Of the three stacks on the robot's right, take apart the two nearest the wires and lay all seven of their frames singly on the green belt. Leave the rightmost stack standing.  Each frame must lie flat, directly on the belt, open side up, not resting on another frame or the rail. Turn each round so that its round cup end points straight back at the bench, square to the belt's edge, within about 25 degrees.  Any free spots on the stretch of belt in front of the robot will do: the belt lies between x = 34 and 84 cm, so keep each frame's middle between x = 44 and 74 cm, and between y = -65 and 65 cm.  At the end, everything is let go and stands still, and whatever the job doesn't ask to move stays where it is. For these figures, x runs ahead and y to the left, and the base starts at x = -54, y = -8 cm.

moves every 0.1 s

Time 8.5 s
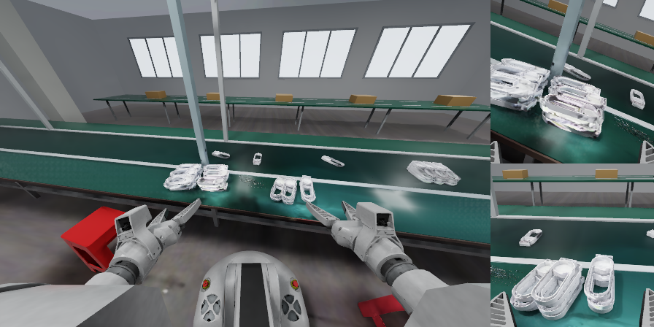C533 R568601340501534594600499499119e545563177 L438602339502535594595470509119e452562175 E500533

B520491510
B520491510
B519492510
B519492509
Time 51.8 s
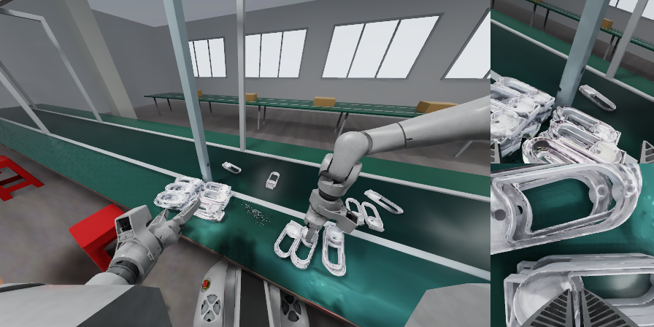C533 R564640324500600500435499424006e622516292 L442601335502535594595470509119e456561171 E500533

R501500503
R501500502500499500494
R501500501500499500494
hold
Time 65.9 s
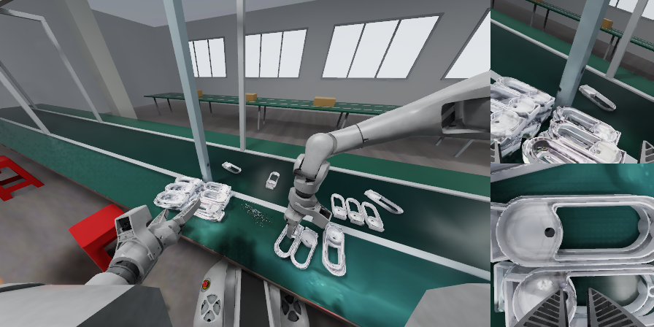C533 R548644330500600500436500424019e610518306 L442601335502535594595470509119e456561171 E500533

R501503501500501500490
hold
hold
hold
hold
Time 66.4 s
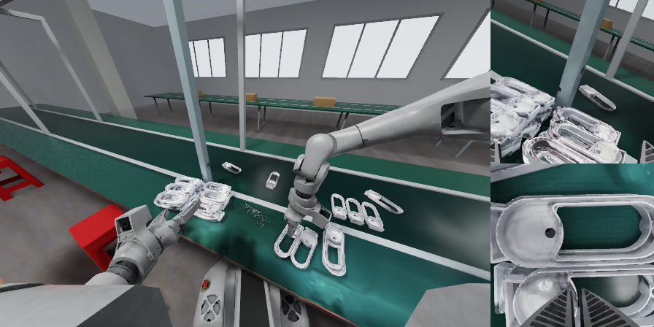C533 R548644330500600500435500424007e610519306 L442601335502535594595470509119e456561171 E500533

R500501500500500500493
R500500500500500500493
hold
hold
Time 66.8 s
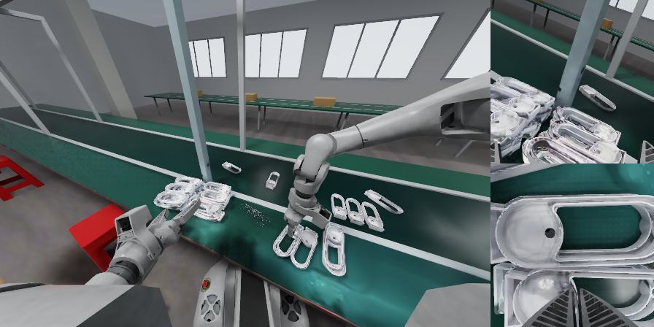C533 R548645330500600500435500424004e610519306 L442601335502535594595470509119e456561171 E500533

hold
R500494500
R500488500
R498480500
R496474502
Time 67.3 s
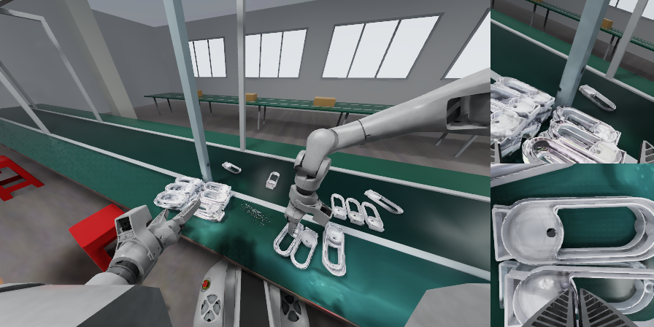C533 R548641330500600499435500424004e610517305 L442601335502535594595470509119e456561171 E500533

R495471505e499489500
R495471505e499489500
R498473502
R499472502
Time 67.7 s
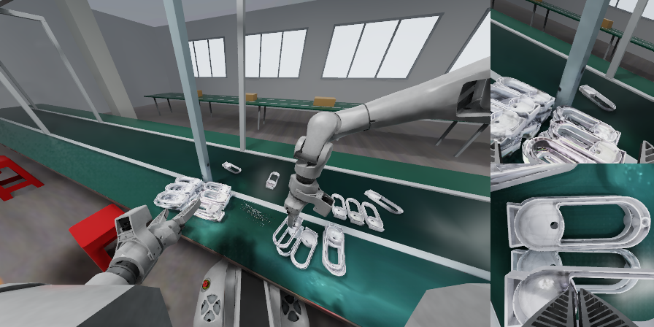C533 R547629332500600499435500424004e610512305 L442601335502535594595470509119e456561171 E500533

R499481501
R499492501
R499497499
R499497499
R499498499
R499498499
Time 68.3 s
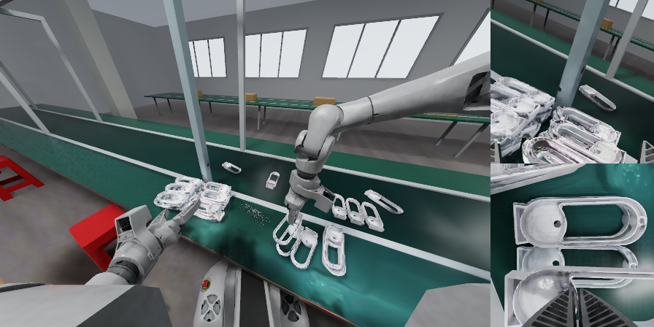C533 R547626332500600500435500424004e610509305 L442601335502535594595470509119e456561171 E500533

R499498499
hold
hold
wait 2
R503500502500505500497
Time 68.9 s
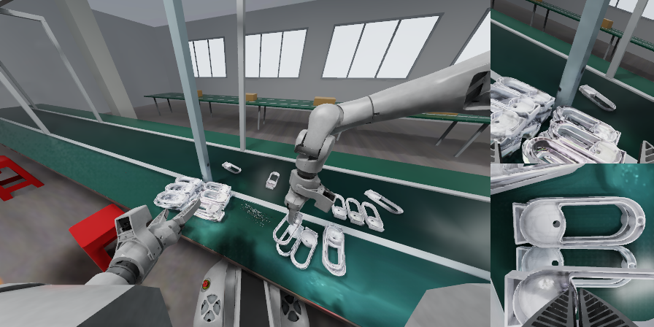C533 R547626332500600500434500425004e610509304 L442601335502535594595470509119e456561171 E500533

R506500505500511500497
R511501511500517500497
R514500515501519500497
R517500518501520500497
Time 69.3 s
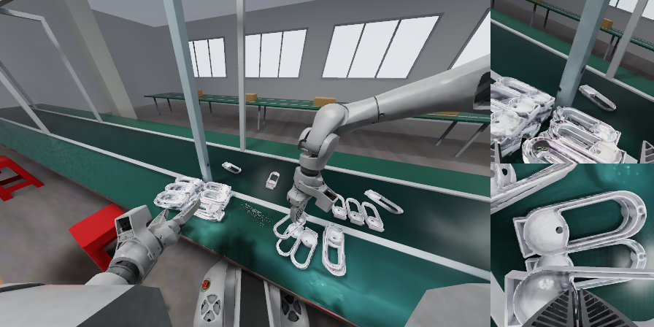C533 R551626335500600499419500441004e612508302 L442601335502535594595470509119e456561171 E500533

R517500518501520500497
R518501519501520500497
R518501518501520500497
R519501518501521500497
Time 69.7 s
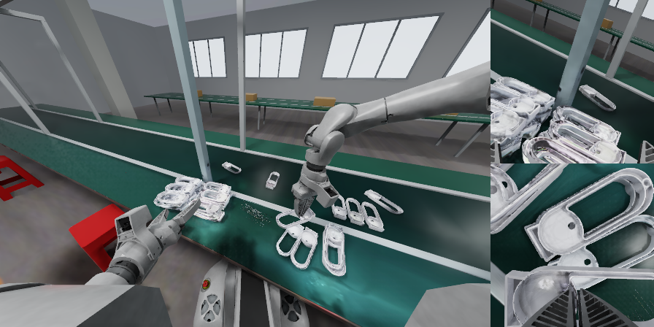C533 R558626341500600499406500466004e615509299 L442601335502535594595470509119e456561171 E500533

R519501518501521500497e509507492
R520501518500520500497e508509492
R519503516500520500497
R519503516500520500497
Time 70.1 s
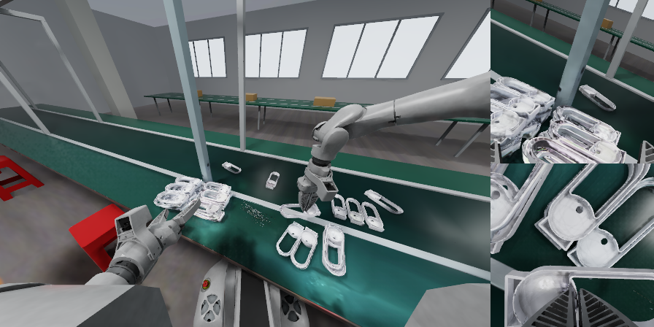C533 R565626348500600500400500494004e618511296 L442601335502535594595470509119e456561171 E500533

R520503515500521500497
R521503516501521500497
R521503516501520500497
R521503516500520499497
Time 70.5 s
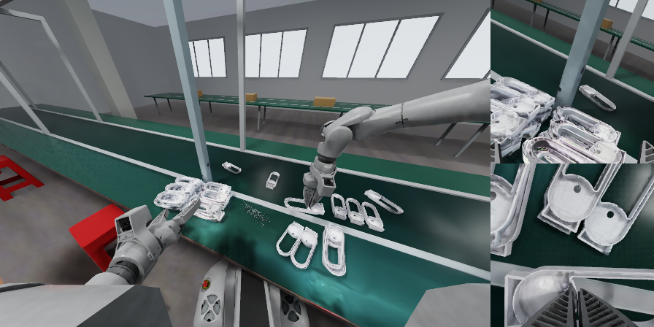C533 R572626354499600500403499522004e620512294 L442601335502535594595470509119e456561171 E500533

R521503516500521499497
R521505514500521499497
R522505513500520500497
R522506513500520500497
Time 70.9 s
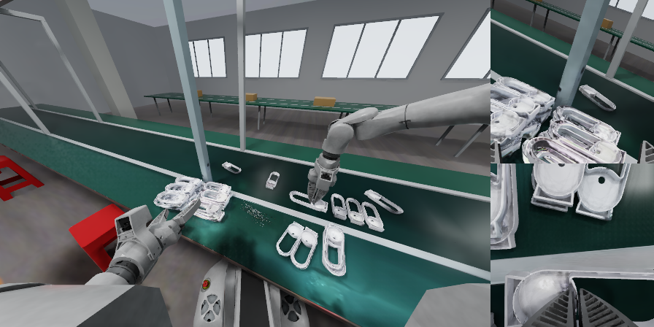C533 R579627359499600500411499546004e621513293 L442601335502535594595470509119e456561171 E500533

R523506513499521499497
R523507512499520499497
R523507512500520499497
R522507512500520500497
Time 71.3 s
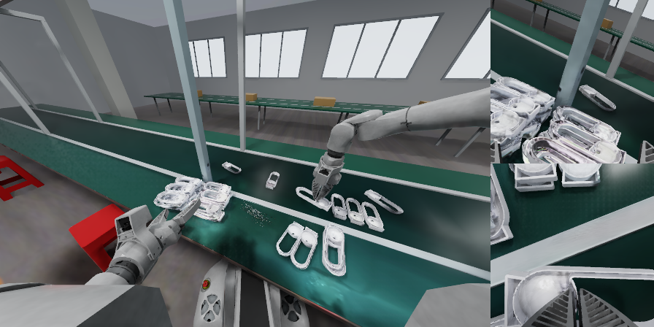C533 R587628365499600500427499569004e621515293 L442601335502535594595470509119e456561171 E500533

R522507512500521500497
R522508511500521499497
R522508511500520499497
R523509510499520499497
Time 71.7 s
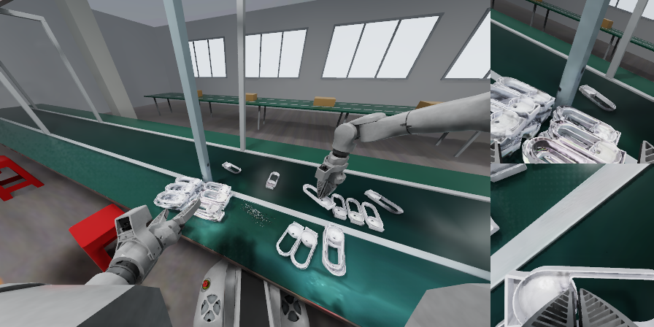C533 R596631370499600500453499588004e621517294 L442601335502535594595470509119e456561171 E500533

R523509510499520499497
R522510510500520499497
R522510509500520499497e496503505
R520513509500520500497e495505507
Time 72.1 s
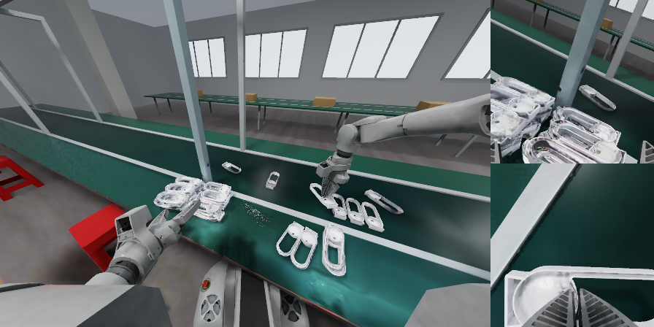C533 R602633374499600500477500597004e620519295 L442601335502535594595470509119e456561171 E500533

R521515509500520499497
R517519506500520499497
R512520505500520499497
R508519501499520499497
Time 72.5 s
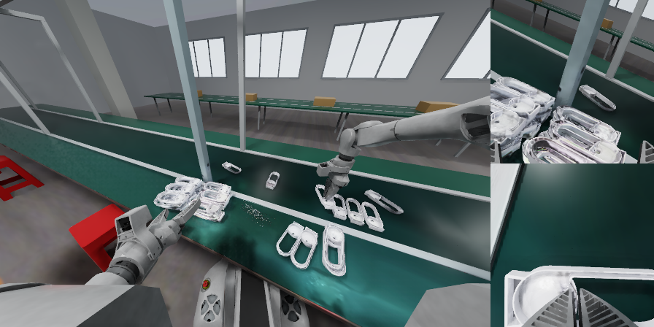C533 R608639377499600501505499600004e618523298 L442601335502535594595470509119e456561171 E500533

R506517500499520499497
R505515499500517499497
R505513499500515499497
R503511498499508499497
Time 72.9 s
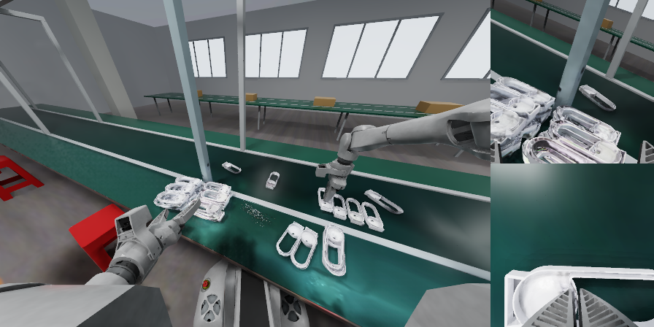C533 R609645377499600500530500595004e616526300 L442601335502535594595470509119e456561171 E500533

R504511499
R502510499
R501509499
R501507500
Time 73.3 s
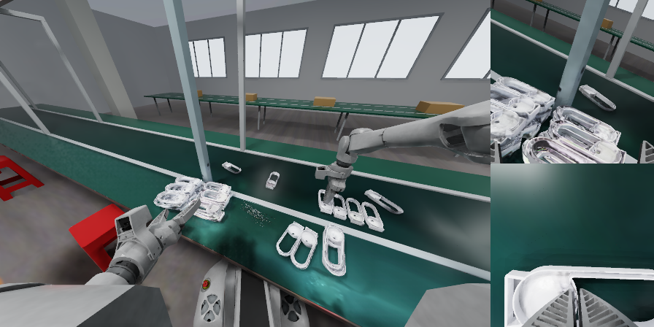C533 R609648377500600500531501595004e615528301 L442601335502535594595470509119e456561171 E500533

R501507500
R500507500
R500507500
R501505501
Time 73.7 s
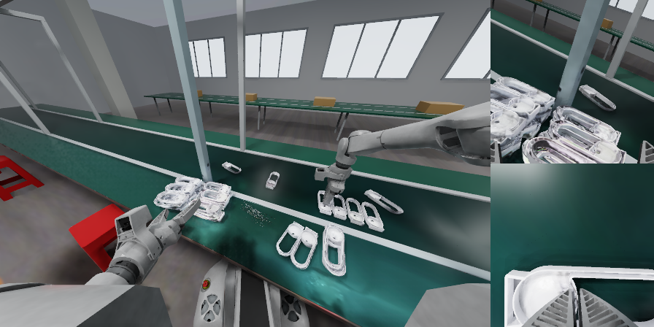C533 R609650377500600500531501595004e615529301 L442601335502535594595470509119e456561171 E500533

R501503500501500500521
R501502500501500500521
R501501500500501499516
R502501501
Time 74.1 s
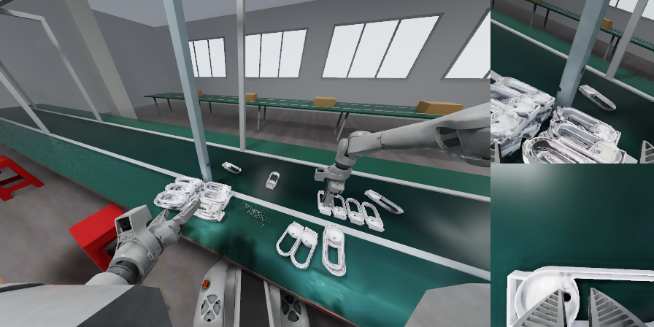C533 R609650377500600500532500595022e615530301 L442601335502535594595470509119e456561171 E500533

R502501501
R502501499
hold
hold
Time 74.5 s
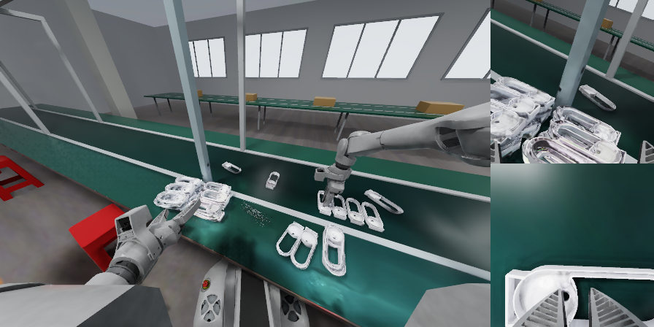C533 R609650377500600500532500595022e615529301 L442601335502535594595470509119e456561171 E500533

hold
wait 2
R500492500500499500511
R500484500500499500511
R501477500500494500507
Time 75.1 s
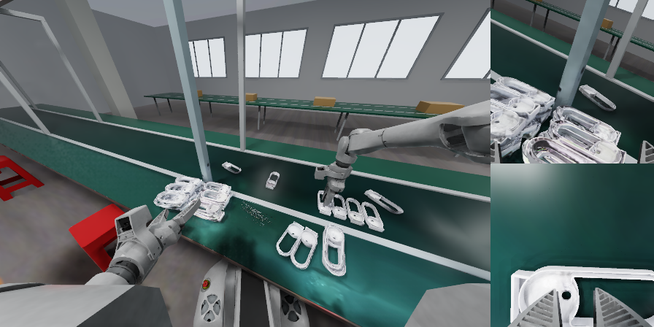C533 R608648377499600500532500595031e615528301 L442601335502535594595470509119e456561171 E500533

R503474500500489500500
R498474499501484500500
R495475497501481500500
R490477492500479500500
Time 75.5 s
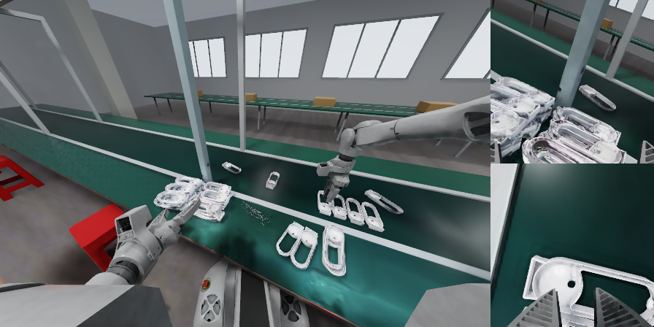C533 R608639376500600500512500599032e618522297 L442601335502535594595470509119e456561171 E500533

R488480490500479500500
R485485487500480500500
R484488485501480500500
R483489484501480500500
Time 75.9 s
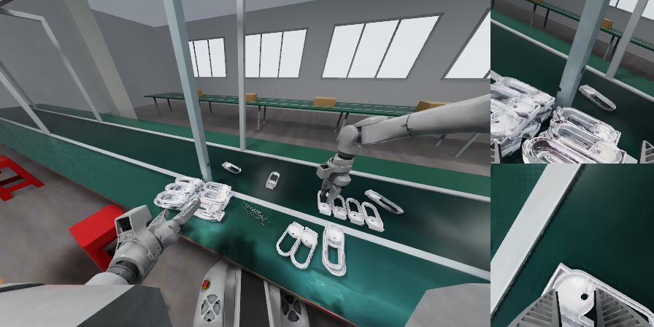C533 R602633370500600500483500599032e621517293 L442601335502535594595470509119e456561171 E500533

R483489485500480500500
R484490485500479500500
R484491484500479500500
R484492483500480500500
